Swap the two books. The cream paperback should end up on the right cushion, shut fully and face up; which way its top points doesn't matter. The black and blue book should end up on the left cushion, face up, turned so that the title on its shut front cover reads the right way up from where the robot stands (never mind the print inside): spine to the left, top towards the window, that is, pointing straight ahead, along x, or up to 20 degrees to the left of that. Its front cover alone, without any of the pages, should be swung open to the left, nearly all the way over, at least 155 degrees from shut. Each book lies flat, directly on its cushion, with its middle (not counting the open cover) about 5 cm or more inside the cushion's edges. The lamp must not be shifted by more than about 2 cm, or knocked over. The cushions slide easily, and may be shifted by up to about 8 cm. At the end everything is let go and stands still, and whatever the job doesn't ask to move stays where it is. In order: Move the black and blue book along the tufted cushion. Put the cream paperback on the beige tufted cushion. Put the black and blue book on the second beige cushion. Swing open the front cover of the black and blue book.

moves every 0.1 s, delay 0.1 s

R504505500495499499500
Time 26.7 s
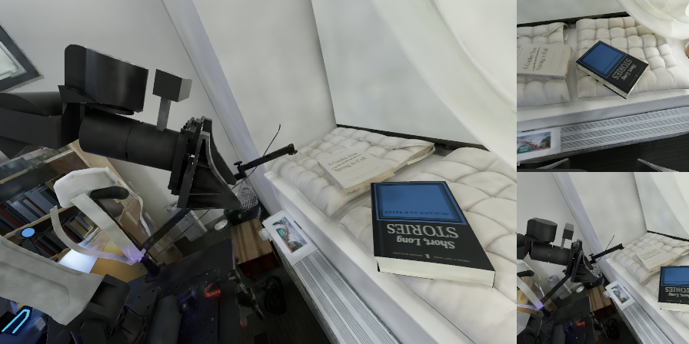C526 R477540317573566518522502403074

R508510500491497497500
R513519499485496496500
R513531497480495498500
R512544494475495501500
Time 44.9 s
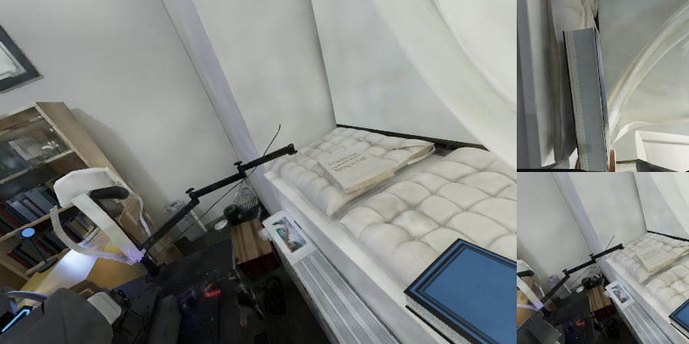C526 R531583252576507565510401498074

R498461530511508509500
R500473543516509513500
R505470546516510512500
R507472530512509508500
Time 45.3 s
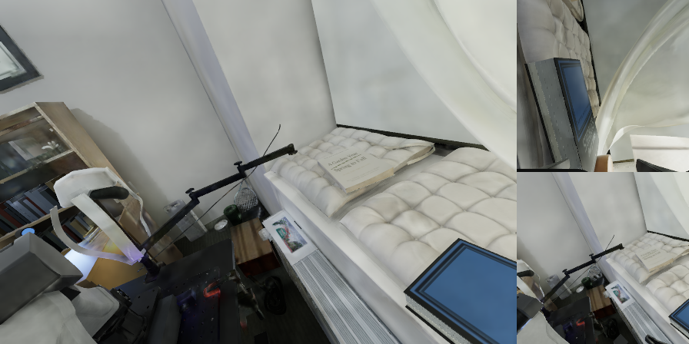C526 R529575263579509561520403488074

R506475526513511509500
R505477528514512510500
R503478523512511508500
R505476530513510508500
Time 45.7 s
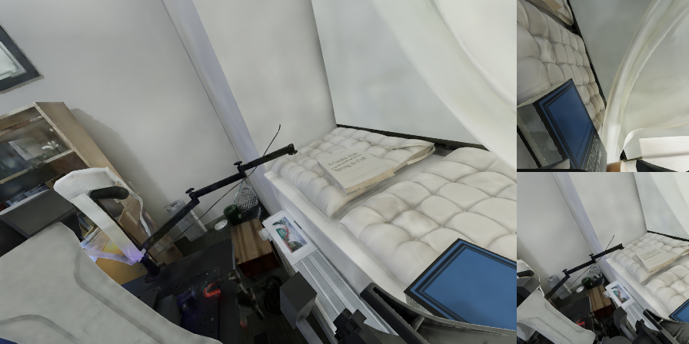C526 R530572274583511555529408475074

R504477532514512510500
R502479526513510508500
R503477529513511508500
R503478530515512509500
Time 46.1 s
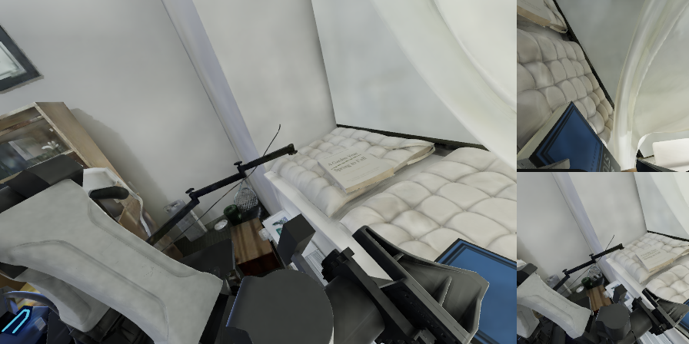C526 R531569285585515550537415462074

R502479524513511507500
R502477529513511507500
R501478531515512509500
R502478526513511507500
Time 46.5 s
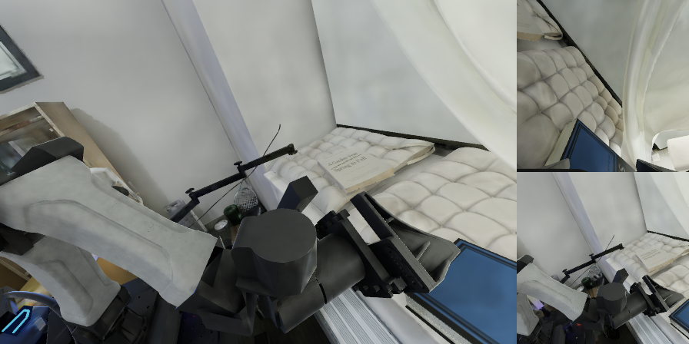C526 R532568295587521544543425449074

R503474530514511506500
R505471531515512507500
R507468525513511504500
R510459530514512502500
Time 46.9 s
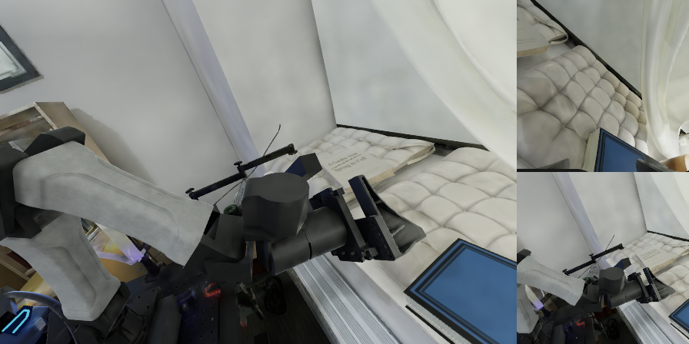C526 R530571306587530539549439438074

R511456532515513503500
R510458527513511501500
R510456531515512500500
R509458533516513503500
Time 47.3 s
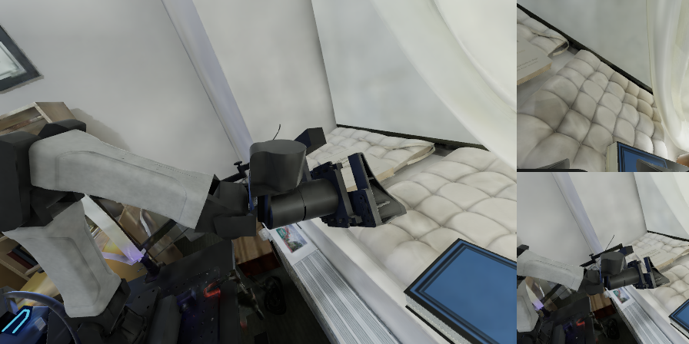C526 R531569317587536534549451428074

R509460528514511501500
R510458533516511501500
R508463535517513504500
R508467530515511503500
